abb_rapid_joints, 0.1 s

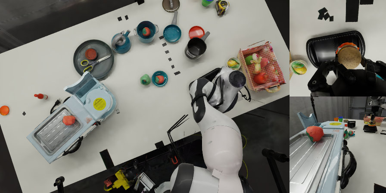R joints -30 32 -15 -112 12 144 -49, 441 -437 103, 0 -3 -100, 6 100 -3, 66. Camera 462 -56 1141, 8 -3 -100, -39 -92 0
MoveAbsJ [-29.7,31.7,-15.0,-112.1,12.4,143.7,-48.6], vmax, fine, tool0;
g_MoveTo 65.6;

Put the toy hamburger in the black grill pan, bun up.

MoveAbsJ [-34.3,41.9,-13.8,-99.3,15.4,139.8,-48.9], vmax, fine, tool0;
g_MoveTo 24.7;
